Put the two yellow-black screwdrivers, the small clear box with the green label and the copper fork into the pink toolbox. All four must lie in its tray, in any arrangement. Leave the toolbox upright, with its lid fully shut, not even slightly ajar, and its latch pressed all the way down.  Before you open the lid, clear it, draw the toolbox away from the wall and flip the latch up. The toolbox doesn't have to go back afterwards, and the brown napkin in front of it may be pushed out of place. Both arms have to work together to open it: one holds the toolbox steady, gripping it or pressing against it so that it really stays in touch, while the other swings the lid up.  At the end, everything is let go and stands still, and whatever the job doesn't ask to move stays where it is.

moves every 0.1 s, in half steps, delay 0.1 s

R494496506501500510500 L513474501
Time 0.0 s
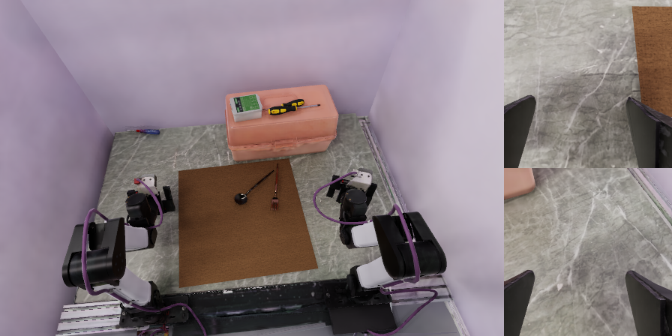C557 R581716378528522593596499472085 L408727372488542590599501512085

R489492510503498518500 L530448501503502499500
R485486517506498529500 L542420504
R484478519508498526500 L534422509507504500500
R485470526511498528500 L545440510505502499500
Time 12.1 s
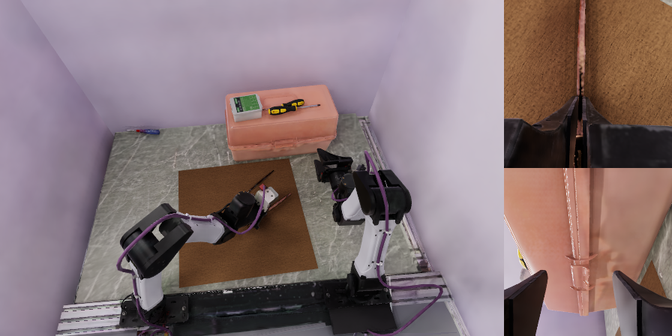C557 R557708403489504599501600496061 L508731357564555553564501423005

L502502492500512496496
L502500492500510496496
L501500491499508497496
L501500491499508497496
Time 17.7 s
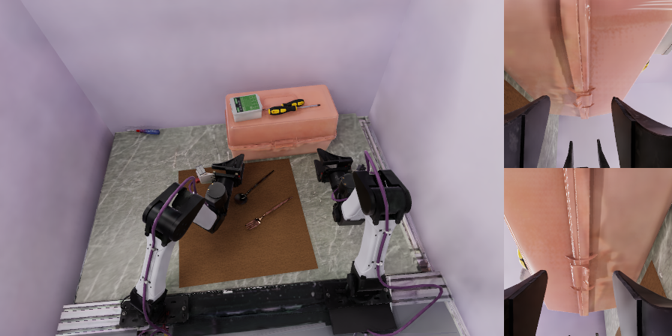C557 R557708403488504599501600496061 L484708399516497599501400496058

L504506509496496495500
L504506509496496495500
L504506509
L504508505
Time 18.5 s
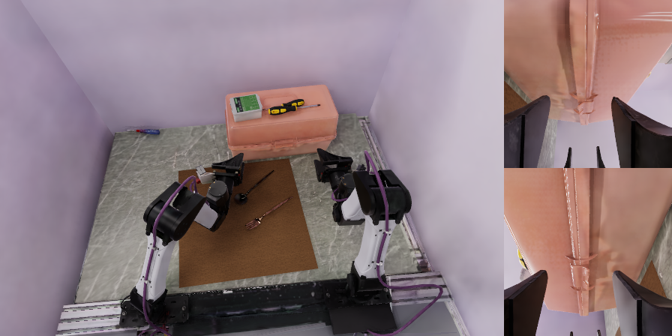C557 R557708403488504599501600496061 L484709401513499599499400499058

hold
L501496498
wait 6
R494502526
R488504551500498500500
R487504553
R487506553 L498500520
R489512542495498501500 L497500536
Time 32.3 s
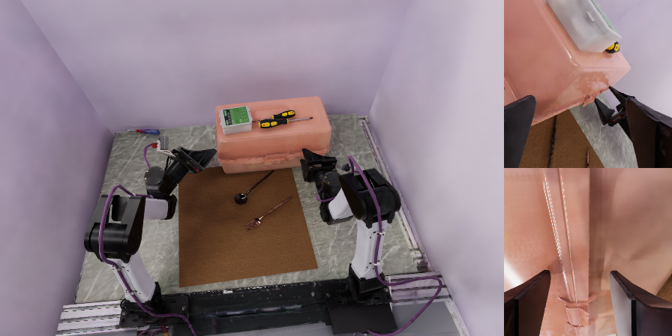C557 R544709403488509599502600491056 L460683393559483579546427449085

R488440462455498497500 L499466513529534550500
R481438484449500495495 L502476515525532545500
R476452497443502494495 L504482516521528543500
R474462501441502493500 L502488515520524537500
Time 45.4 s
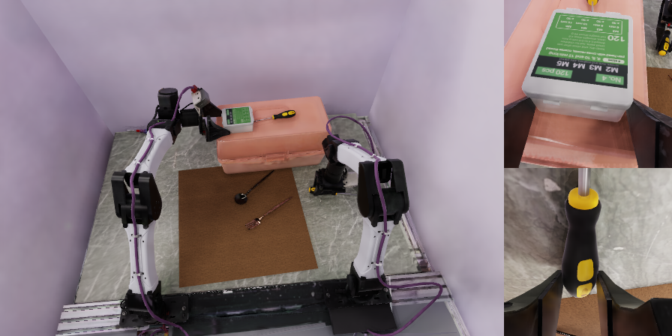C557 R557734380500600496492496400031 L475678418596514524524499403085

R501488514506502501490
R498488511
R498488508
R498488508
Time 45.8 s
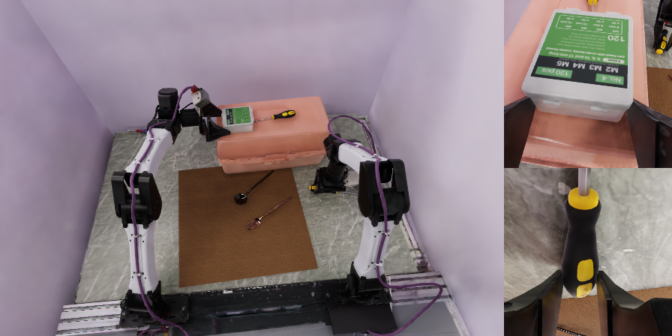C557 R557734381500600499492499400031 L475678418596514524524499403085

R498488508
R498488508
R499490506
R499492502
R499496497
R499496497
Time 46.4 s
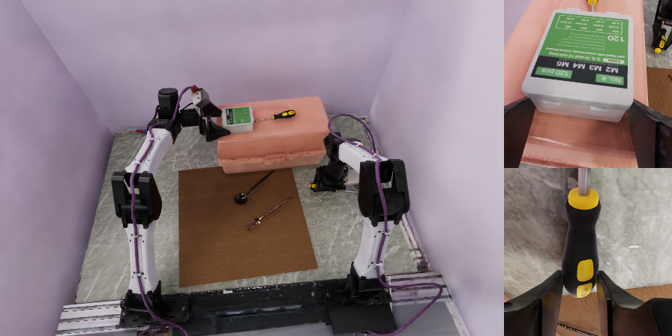C557 R557733382500600500492500400031 L475678418596514524524499403085

R499496497
R499496497
R499496497
R499496497
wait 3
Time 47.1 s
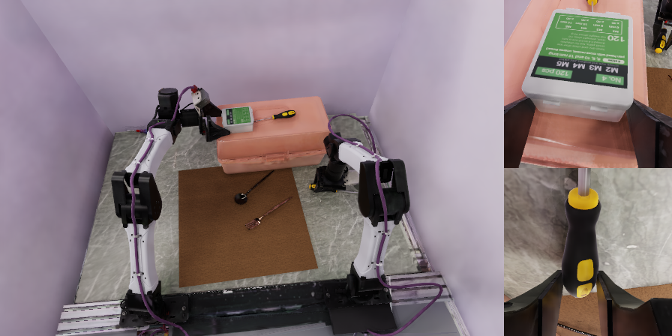C557 R557733382500600499491499400031 L475678418596514524524499403085

hold
hold
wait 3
R500502500500500500514 L503500502500508500500
R500502500500500500513 L505500503500514500500
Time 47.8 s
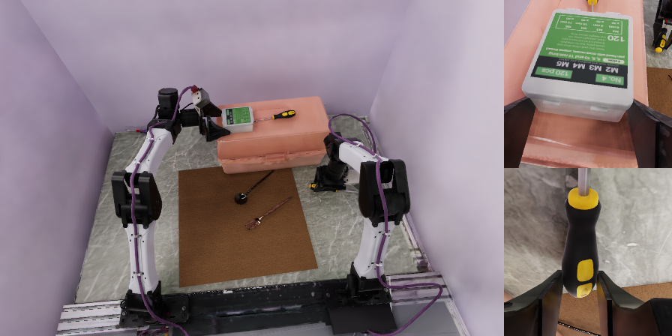C557 R557732382500600500491500400031 L475678418596514524524499403085

R500502500500500500513 L508500502500518500500
L508510495497518501500
R500476500 L504514489496514502500
R500448500 L504514486496508502500
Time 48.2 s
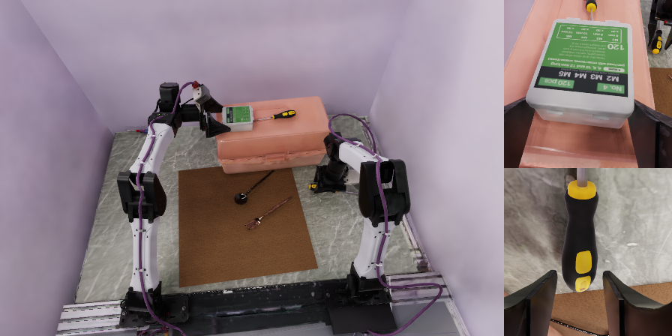C557 R557732382500600500491500400043 L476677420597514518518501402085

R497420501504498500500 L502512485495506501460
R493404500509496501500 L501508487497504501460
R494426494507496500500 L502506489498504499460
R490432489507494500500 L500506493498502499460
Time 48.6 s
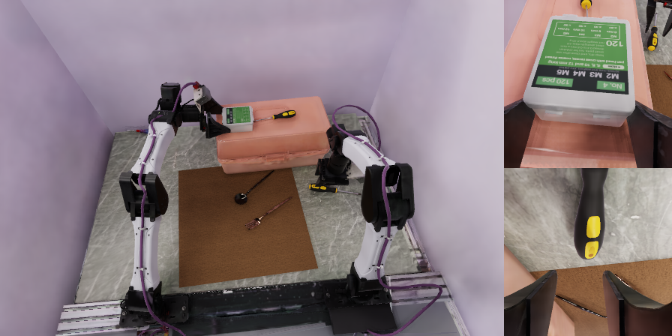C557 R557721384499600505491505401043 L476678419598514516516501401083

R485436491509490501500 L500506496497500501460
R484444493509490501500 L500506496
R478430498516486500500 L499506497
R477422500519484500500 L498506499
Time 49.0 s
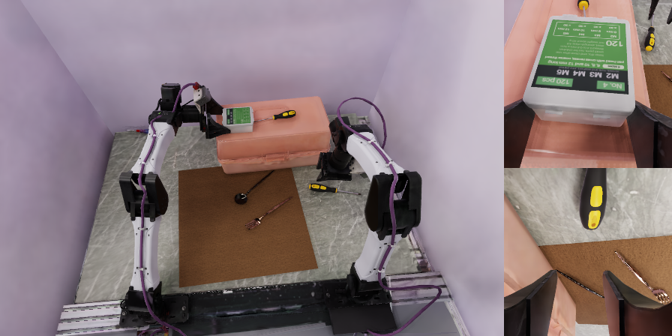C557 R556710383498599511492511401043 L476678418598514514514501401083

R477434500517484499500 L498506499
R476426502519482500500 L497486501
R475420504522482499500 L496466500
R474414505524480498500 L481462489497492501490
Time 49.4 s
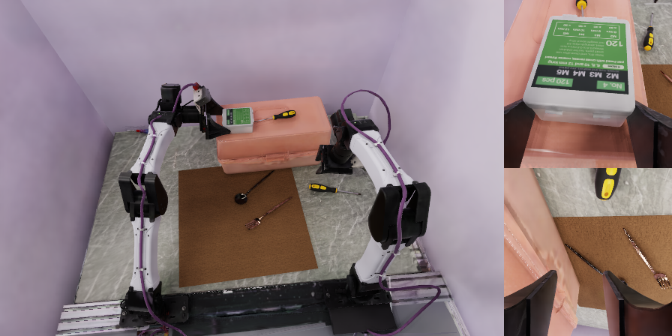C557 R553698384497598521496521402043 L476677418598514514514500401083

R471408510527478497500 L468462483503488499490
R479434508520482498500 L468472483504488500490
R477444519518482497500 L457456479507482500490
R474452529518482497500 L440460483512476500490
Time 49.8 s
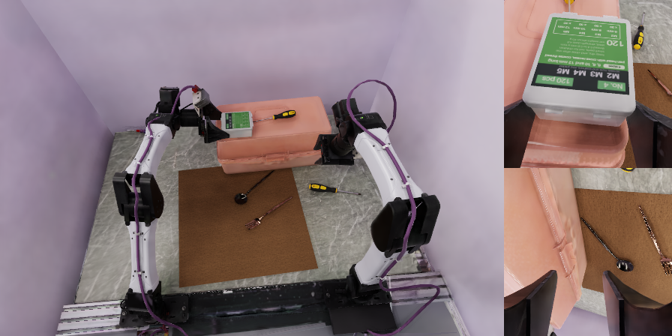C557 R550684385494594533502533406043 L475678412598516515516494401082

R467452541521480496500 L420460474513470498490
R463458550521482496500 L406458470513464498490
R470478547515484495500 L412458483514466499490
R473500554510486494500 L414458484516466500490
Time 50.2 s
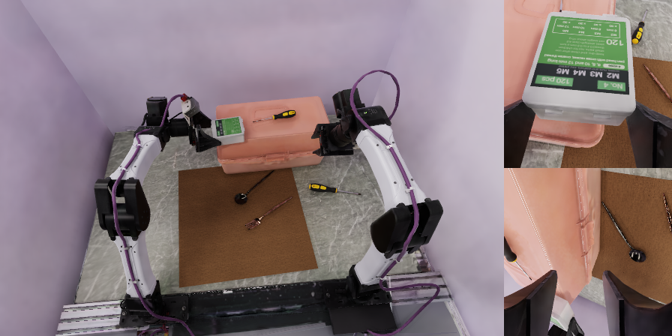C557 R546673388491590544506544411043 L467678404595517524526493404082

R475512557509486493500 L415456482516466500490
R471514564509488493500 L412456471516466500490
R476514556508488495500 L431454487514472499490
R475510557510490494500 L428454488516472500490
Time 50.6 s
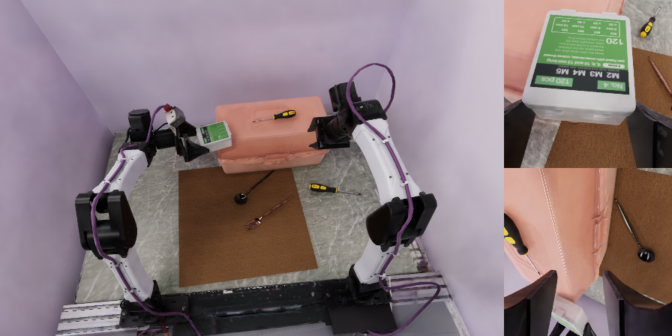C557 R543671393490588546509547412043 L456678397591518537539493408082

R476512560510490494500 L428456485519472500490
R472508567512490495500 L418460470518468501490
R476512560512490495500 L431450482519474500490
R476516560510490494500 L434466489518474501490
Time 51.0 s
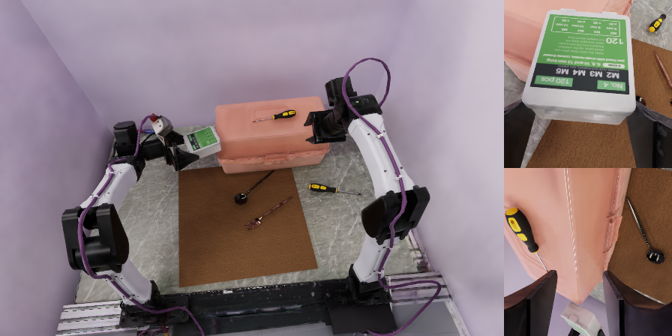C557 R541670398489587548511549414043 L447679390586518548550492414082

R476516560512490495500 L440486492520478502490
R474514568512490495500 L436510483518476501490
R471520569512490495500 L443522494520480502490
R472518567512490495500 L459524510524486503490
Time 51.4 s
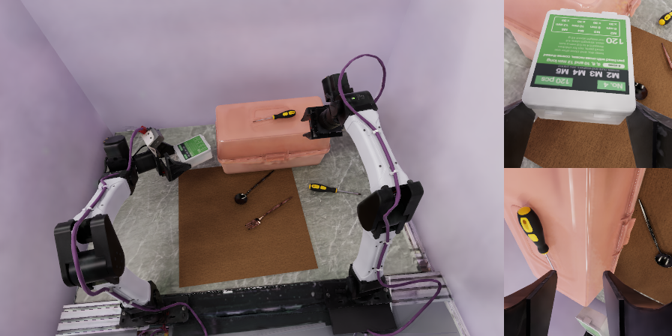C557 R539670403488586550512552415043 L440685384581520555558490419082

R473518565512490495500 L472530523526492504490
R476516556512490495500 L478510529526494504490
R477514554512492495496 L479526532521494503490
R477516551510492494500 L479536532520494502490
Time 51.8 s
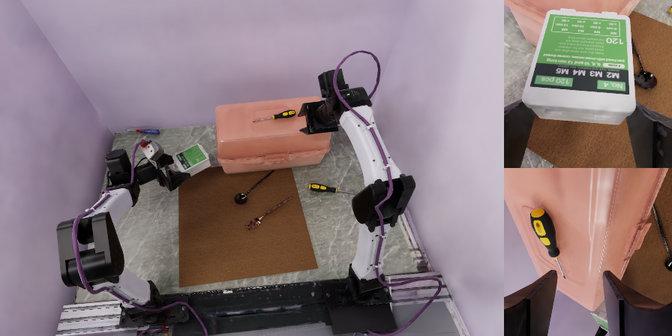C557 R537671408488584552513553416043 L438694383580519558560492420082

R475514557512492495500 L477552531520494502490
R478518549510492494500 L478538529517494503490
R481522547508492495500 L478536529520494502490
R481520547509492493500 L478532533521494503490
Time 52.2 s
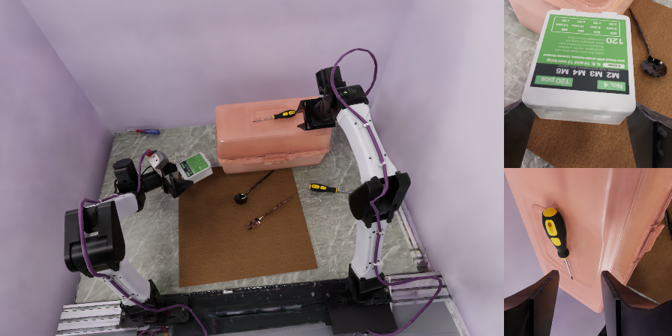C557 R536670412487583554513555418040 L438706382579519558560491420082

R478518552510492494500 L478548533523494504490
R480522542508492495500 L478536529520494502490
R482526538506492494500 L478536529520494502490
R482524538506492494500 L478526533523494504490
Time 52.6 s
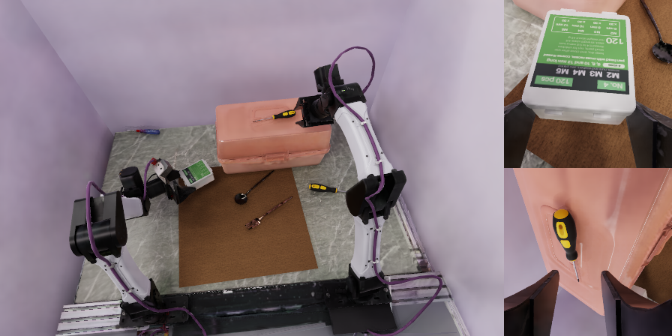C557 R534670415486582556514557419040 L438717382579519558560491421082

R481520540508492495500 L477528535523496504490
R480524537506492494500 L478532529518496501490
R482526531504492493500 L479522527518496501490
R483526529504492493500 L479510527520496502490
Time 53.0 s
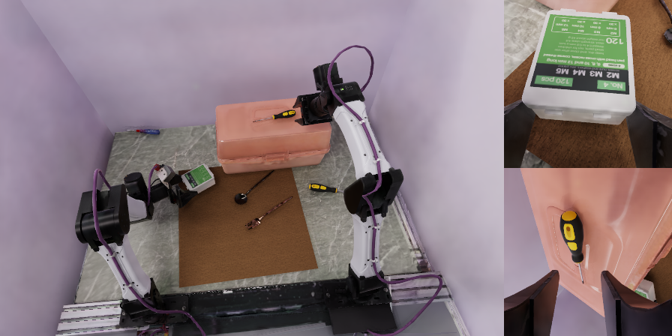C557 R534669418486581557514559420040 L438726383579519558560492421082

R485526526503492495500 L479502527520496502490
R488528523501494494500 L480498525520496502490
R488528523501494494500 L480496525517496503490
R487528525501494494500 L481496524517496503490
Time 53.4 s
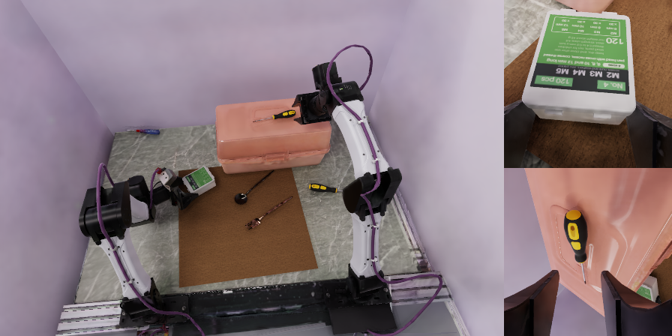C557 R533669418486580558514560421040 L438730383579518559560493421082

R488530523501494494500 L481498524515496502490
R489528522501494494500 L481504524513496501490
R491520515503496495500 L481502521512496500490
R491514515503496495500 L482500519509496501490
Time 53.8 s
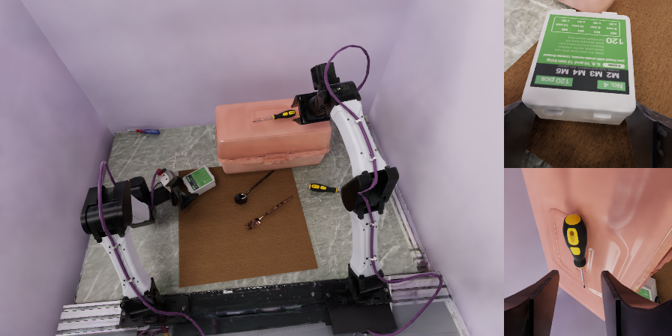C557 R533671420486581557516559421040 L438731384579517559560497420082

R491514515503496495500 L482500519507494500490
R493514516503496495500 L482500519507494500490
R495514516 L482500519507494500490
R499508513 L481500517504494500490
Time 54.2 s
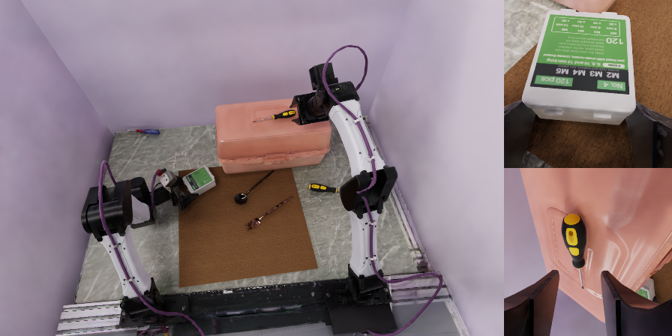C557 R532672420486581557518558421040 L438731384579516559560498420082

R500498512 L483498518504494500490
R500490507 L484498516503494502490
R500490504 L485500514503494502490
R499496502 L488500512
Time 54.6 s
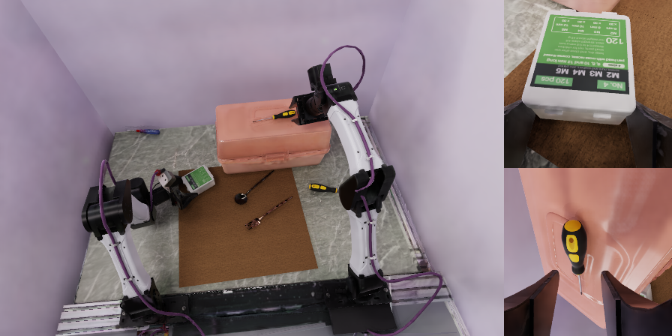C557 R532673421486581558519559422040 L437731385579514560561498420082

L493500508
L497500505
hold
hold
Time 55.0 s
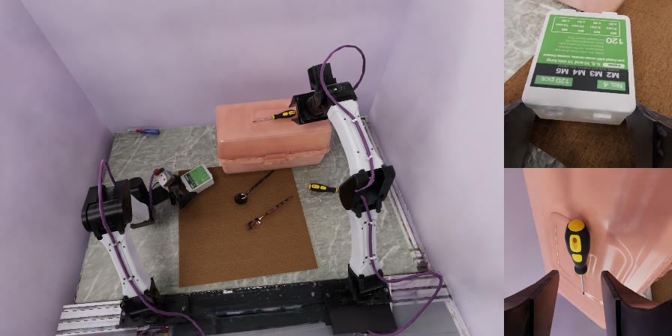C557 R531673422486580558519560422040 L436731386578514561561499421082

hold
hold
hold
hold
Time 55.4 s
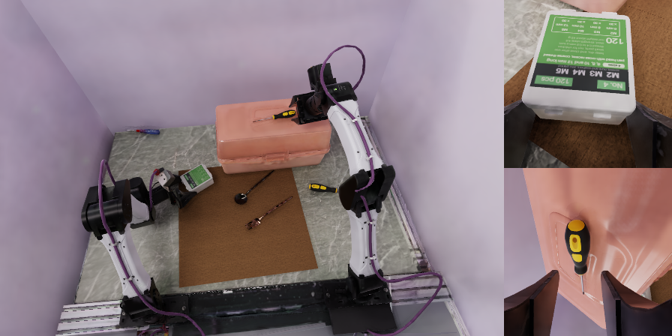C557 R531673422486580558519560422040 L436731386578514561562499421082

hold
hold
hold
hold
hold
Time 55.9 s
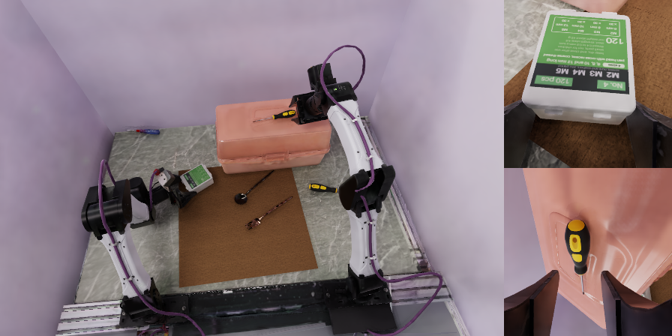C557 R531673422486580558519560422040 L435731386578514561562499422082

hold
hold
hold
hold
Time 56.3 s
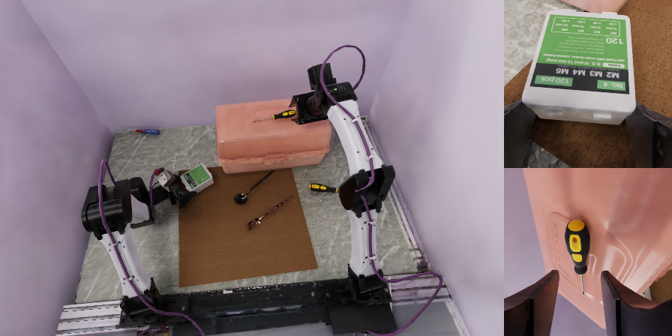C557 R531673422486580558519560422040 L435731386578514561562500422082

hold
hold
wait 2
L501500498498502499514
hold
